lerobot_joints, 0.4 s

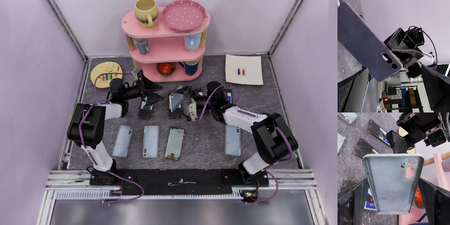R joints 27 90 44 26 -54 -67, 309 -2 178, 9 98 -18, 65 8 76, 80. L joints -10 103 45 59 65 -88, 337 71 211, 25 -97 2, -4 1 100, 85. Camera -166 -2 989, 46 4 -89, 0 -100 -4
{"right_j1.pos": 27.5, "right_j2.pos": 90.0, "right_j3.pos": 44.2, "right_j4.pos": 26.3, "right_j5.pos": -54.2, "right_j6.pos": -66.9, "right_grip.pos": 94, "left_j1.pos": -10.5, "left_j2.pos": 102.9, "left_j3.pos": 45.0, "left_j4.pos": 58.7, "left_j5.pos": 64.6, "left_j6.pos": -88.3, "left_grip.pos": 99}

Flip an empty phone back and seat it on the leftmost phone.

{"right_j1.pos": 25.6, "right_j2.pos": 92.0, "right_j3.pos": 36.9, "right_j4.pos": 46.5, "right_j5.pos": -66.1, "right_j6.pos": -81.0, "right_grip.pos": 78, "left_j1.pos": -12.3, "left_j2.pos": 103.9, "left_j3.pos": 43.7, "left_j4.pos": 59.9, "left_j5.pos": 63.1, "left_j6.pos": -89.2, "left_grip.pos": 100}
